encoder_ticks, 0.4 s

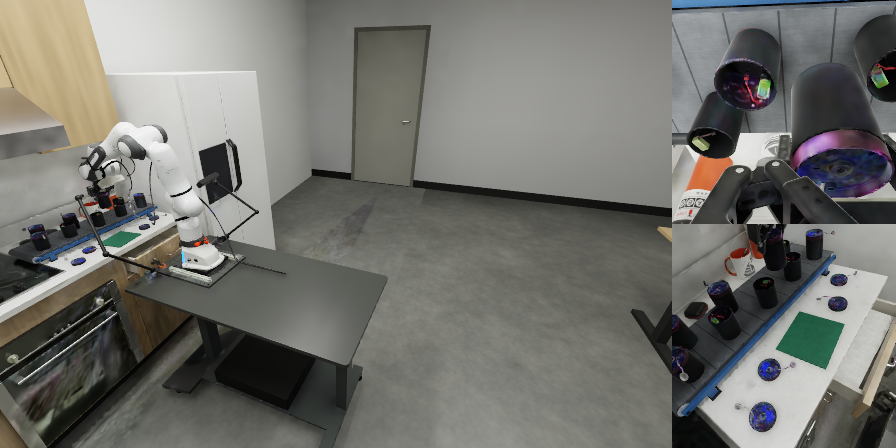R joints 71 10 -71 -125 12 152 -5, 640 -5 384, 41 -6 -91, 5 100 -4, 62. Camera -1264 1089 1081, 33 -83 -45, -93 -37 0
2852,2163,1237,624,2179,3780,1988,62

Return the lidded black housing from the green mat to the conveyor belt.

2502,2385,1555,813,2495,3776,1746,23
